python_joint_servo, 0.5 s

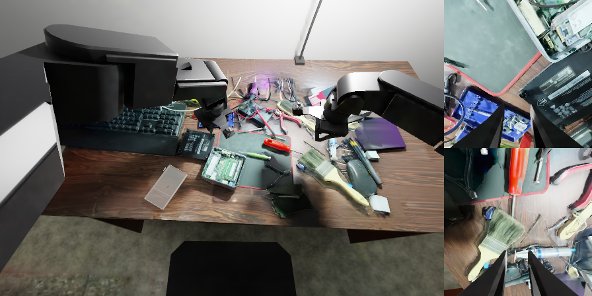R joints -46 41 62 -79 -51 43 77, 539 -249 114, 0 1 -100, 97 -25 -1, 24. L joints 69 -6 -109 51 -20 -59 13, 611 64 50, 2 -1 -100, -53 85 -2, 30. Torso joints 20. Base. Camera 218 27 603, 49 2 -87, 1 -100 -1
right.servo_j([-0.806, 0.724, 1.077, -1.379, -0.898, 0.753, 1.351])
right.gripper.move(0.024)
left.servo_j([1.211, -0.097, -1.900, 0.892, -0.347, -1.036, 0.233])
left.gripper.move(0.030)
torso.move(0.020)
base.move(0.000, 0.000, 0.000)

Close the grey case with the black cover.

right.gripper.move(0.025)
left.servo_j([1.191, -0.077, -1.917, 0.846, -0.365, -1.009, 0.258])
left.gripper.move(0.029)
